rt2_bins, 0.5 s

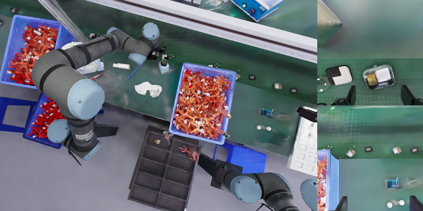R 375 -528 422, 47 2 -88, 0 -100 -2, 88. L 631 167 51, 21 0 -98, 0 100 1, 68. Camera 149 1 1008, 15 4 -99, 29 -96 0

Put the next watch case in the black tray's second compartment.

0 128 128 128 128 128 128 0 125 129 110 127 127 126 57
